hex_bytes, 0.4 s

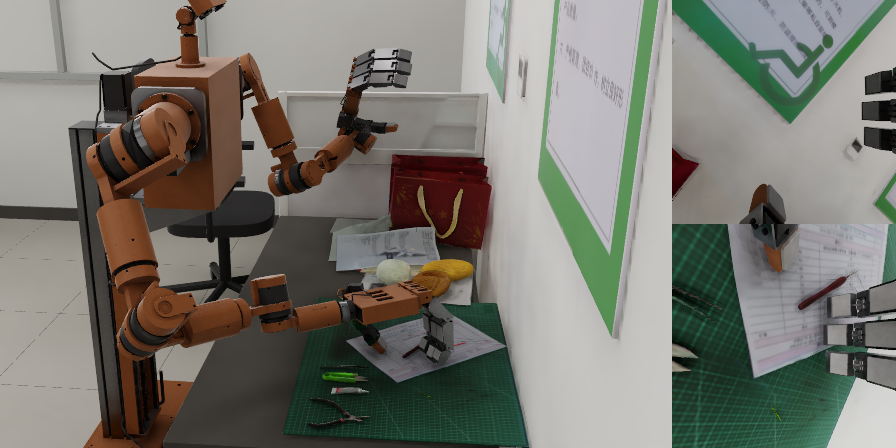R 132 850 1533, -3 100 -2, -85 -2 53, 66, tips -135 -47 136, -168 -121 128, -145 -151 129, -120 -176 116. L 168 457 2171, 92 38 -8, 37 -92 -6, 121, tips -131 38 143, -217 178 106, -191 209 105, -162 233 93. Camera 866, 0 34 94, 100 0 0

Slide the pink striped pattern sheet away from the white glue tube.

84C7C77D38108217306F4800800800800800800800800800800800800800800800800800800000800800800800800800800800800800800800
